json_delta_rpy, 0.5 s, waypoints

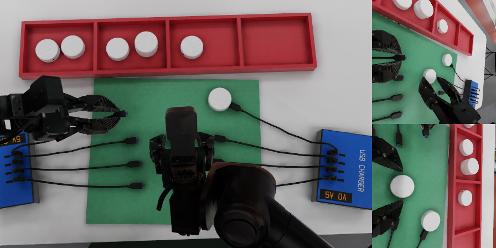R 453 10 19, 56 5 -83, 8 -100 0, 63. L 489 144 50, 18 -72 -67, -97 -24 0, 12. Camera 298 4 842, 21 -1 -98, 1 -100 1

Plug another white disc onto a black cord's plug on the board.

{"right": {"position": {"x": 2.5, "y": -1.2, "z": 1.9}, "rotation": {"roll": -0.2, "pitch": -0.9, "yaw": 22.0}, "grip": 0.68}, "left": {"position": {"x": 0.0, "y": 0.0, "z": -0.1}, "rotation": {"roll": 0.0, "pitch": 0.0, "yaw": 0.1}, "grip": 0.00}}
